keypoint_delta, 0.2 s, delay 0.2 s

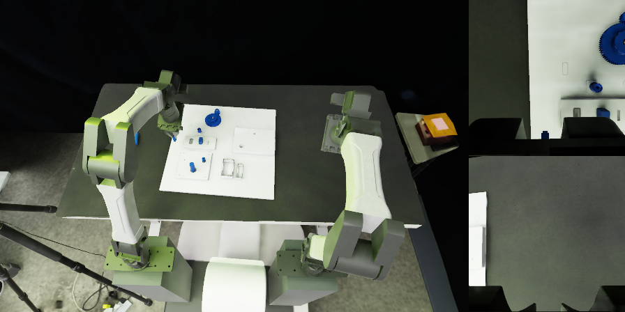R 278 710 453, 11 83 55, 98 0 -21, 29. L -218 807 577, -1 95 32, 99 5 -10, 7. Camera 878, -1 85 52, 100 1 0

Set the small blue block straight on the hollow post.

R500500500504500499495500501 L543504510479502496493501494
